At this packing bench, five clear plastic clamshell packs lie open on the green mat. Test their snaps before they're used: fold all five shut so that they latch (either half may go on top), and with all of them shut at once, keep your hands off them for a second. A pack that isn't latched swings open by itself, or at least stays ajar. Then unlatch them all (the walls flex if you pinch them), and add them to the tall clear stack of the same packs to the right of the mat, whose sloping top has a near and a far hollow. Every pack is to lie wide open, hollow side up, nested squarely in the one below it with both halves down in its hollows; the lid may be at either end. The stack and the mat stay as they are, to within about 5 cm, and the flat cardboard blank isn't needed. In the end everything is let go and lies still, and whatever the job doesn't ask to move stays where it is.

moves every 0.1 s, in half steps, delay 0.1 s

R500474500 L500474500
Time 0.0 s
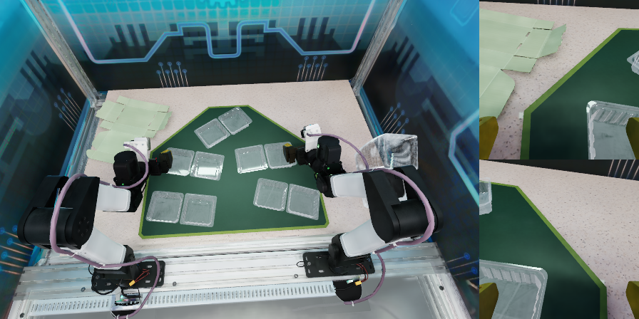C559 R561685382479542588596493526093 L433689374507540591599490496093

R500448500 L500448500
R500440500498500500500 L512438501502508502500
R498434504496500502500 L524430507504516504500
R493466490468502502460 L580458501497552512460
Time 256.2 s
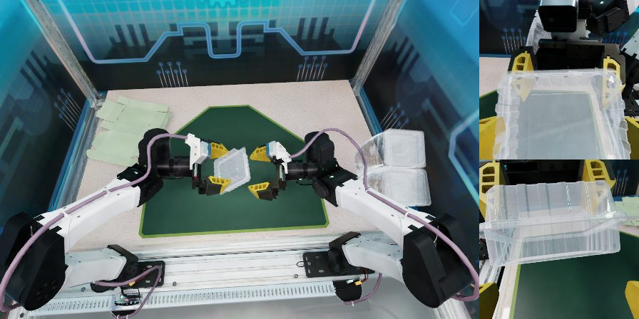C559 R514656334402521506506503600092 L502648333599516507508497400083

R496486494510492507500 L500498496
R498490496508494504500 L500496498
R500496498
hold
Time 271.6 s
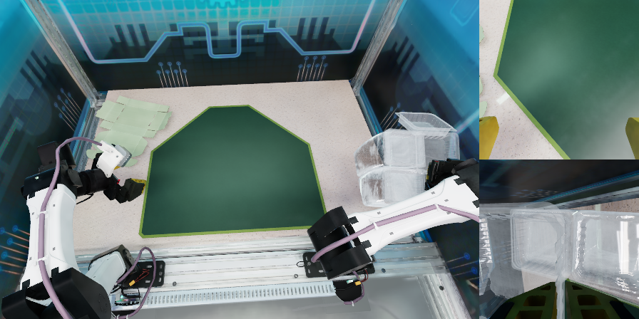C559 R623638324524569569498571430005 L434662337550565557576499434092

hold
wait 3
R500508504496500504496
R502518506494498508496
R501534510489498515496
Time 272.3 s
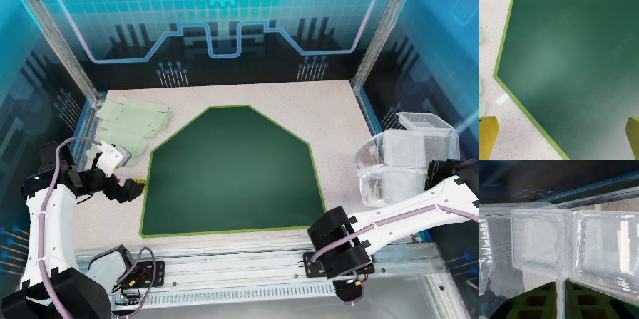C559 R623638324524568569498571430005 L434662337551565557575499434092

R505552510485496521496
R504560500481496519496
R505566488479498515496
R502562474480498507496
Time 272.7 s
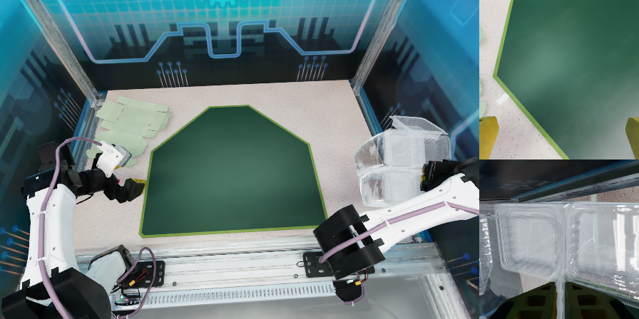C559 R623644326516573567493568427005 L434662337551565557575499434092

R498552466480496497496
R498544460483496489496
R499536456483498485496
R499528456485498481496
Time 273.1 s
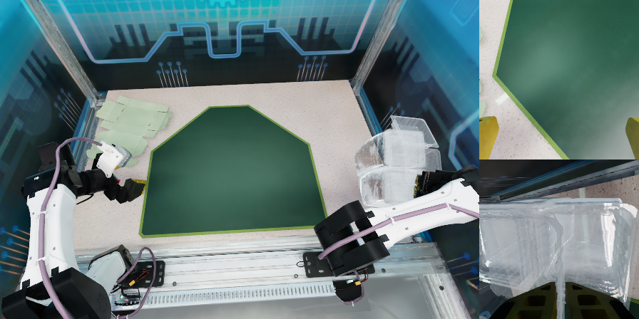C559 R622652322513577562492563423005 L434662337551565557575499434092

R501524458487498481496
R502524466487498485496
R501522476489496489496
R503518486488496495496
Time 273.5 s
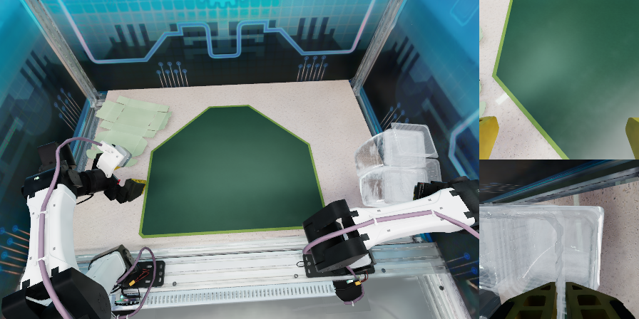C559 R622656317519578560495561421005 L434662337551565557575498434092

R505516488490500499496
R505510490490500499496
R504510492490500499496
R504510492492500500496
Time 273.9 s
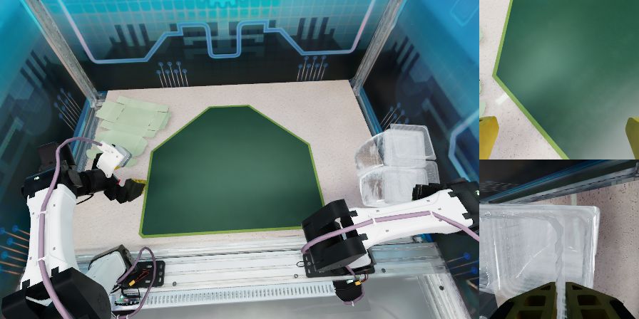C559 R622657316519579559496560420005 L434662337551565557575499434092

R504508492492500500496
R504508492492500500496
R504508494494500500496
R504506496
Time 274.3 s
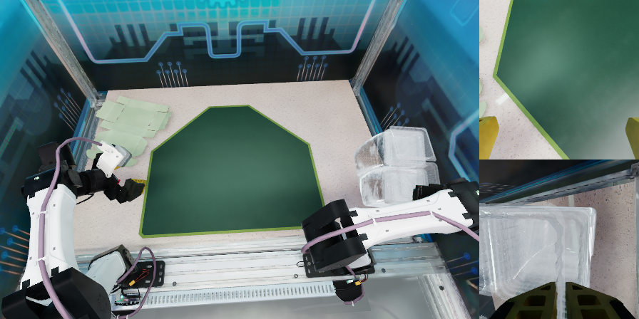C559 R622657315520580557495559419005 L434662337551565557575499434092

R502504498
hold
hold
hold
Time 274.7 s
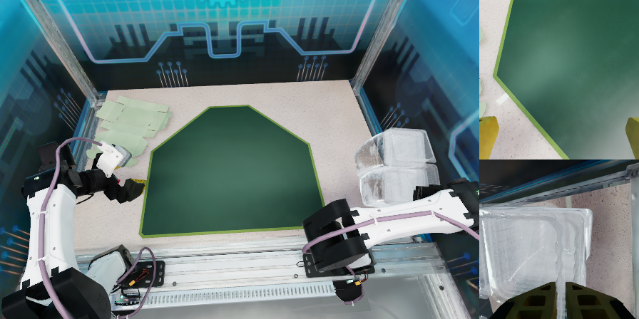C559 R622658315520581556495557418005 L434662337551565557575499434092

hold
R502502502
R502504502498500500496
R504508502498500502496
R506510504496500504496
R506512504
R506512506496500502496
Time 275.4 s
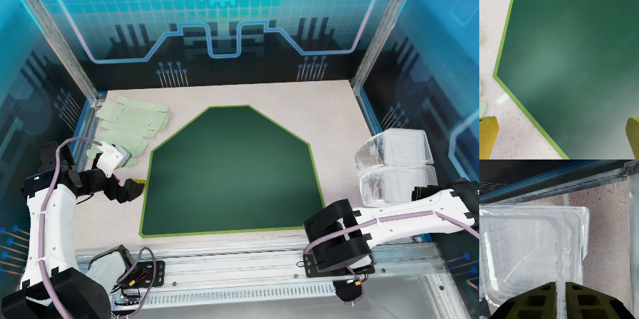C559 R622660315518582554495556417005 L434662337551565557575499434092

R506514506496502502496
R508512508
R508512508496504500496
R508514508496504500496
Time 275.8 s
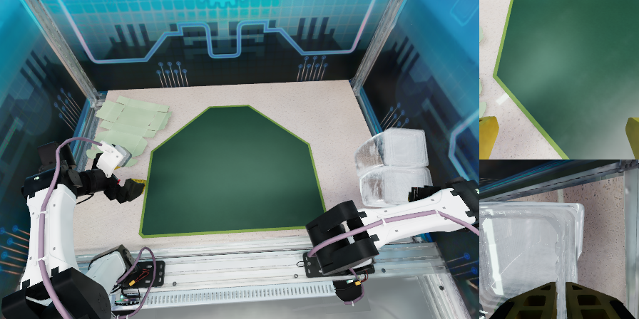C559 R621663315515584551495553415005 L434662337551565557575499434092

R509508509
R508508504
R506506502
R506504500
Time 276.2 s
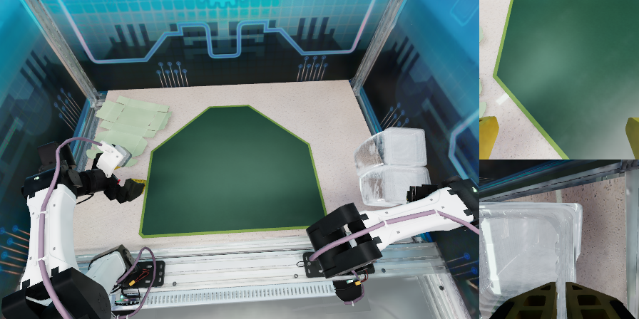C559 R622664316515585551496552415005 L434662337551565557575499434092

R506504500498504502524
R504502500498504502524
R504502500500504502516
R504498500
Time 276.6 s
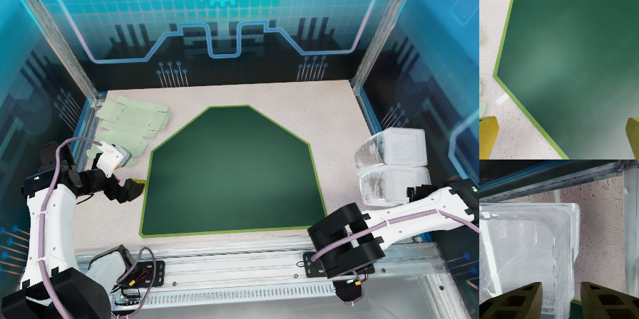C559 R622665316515586549494551414027 L434662337551565557575499434092

R504496502
R502496502
R502496500
R500496500
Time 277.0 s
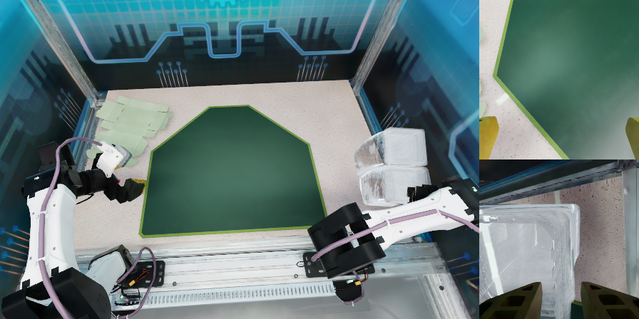C559 R622665316515586549493551414027 L434662337551565557575499434092

R497482488
R491470475
R490452473
R483434479
R478422501502492500500
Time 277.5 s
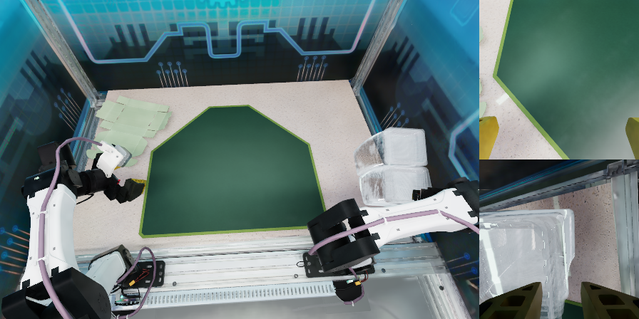C559 R624661313519586548491550414027 L434662337551565557575499434092

R475416515502492502500
R474418527500494504540
R476426531500498506540
R478438531498504508540
